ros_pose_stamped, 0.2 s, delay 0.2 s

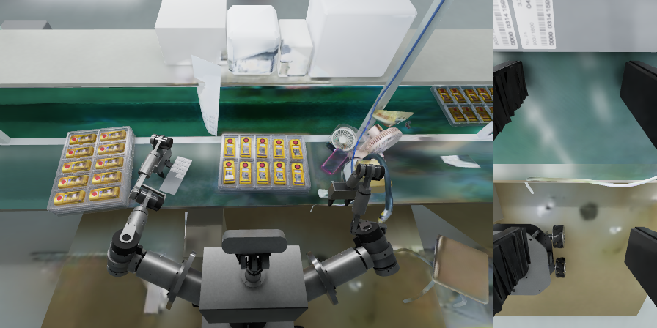R 334 -441 132, -4 0 -100, 1 -100 0, 72. L 595 463 23, 3 8 -100, -95 32 0, 72. Camera -180 31 1315, 53 -2 -85, -2 -100 1
right_pose: {position: {x: 0.3344, y: -0.4409, z: 0.1323}, orientation: {x: -1.000, y: -0.004, z: 0.018, w: 0.001}}
right_gripper: {position: 0.0717}
left_pose: {position: {x: 0.5947, y: 0.4632, z: 0.0235}, orientation: {x: -0.584, y: 0.811, z: 0.025, w: 0.035}}
left_gripper: {position: 0.0718}

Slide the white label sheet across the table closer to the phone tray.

right_pose: {position: {x: 0.3367, y: -0.4428, z: 0.1330}, orientation: {x: -1.000, y: -0.004, z: 0.018, w: 0.001}}
left_pose: {position: {x: 0.5944, y: 0.4642, z: 0.0186}, orientation: {x: -0.585, y: 0.810, z: 0.026, w: 0.033}}
